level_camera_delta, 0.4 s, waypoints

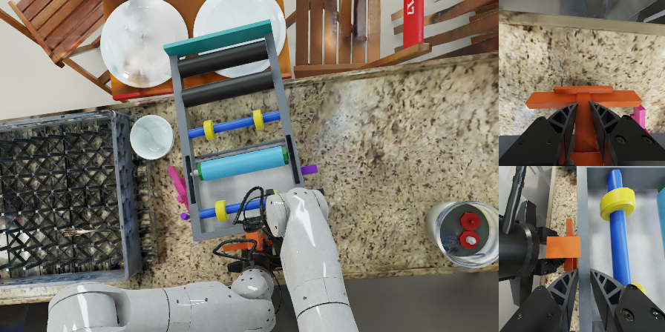R -60 940 -147, -28 93 -24, -19 20 96, 16. L -93 1007 -218, -4 97 24, -98 0 -19, 26. Camera 1101, -12 99 0, 99 12 0

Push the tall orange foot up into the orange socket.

R500500500500500500484 L490480481490501498515
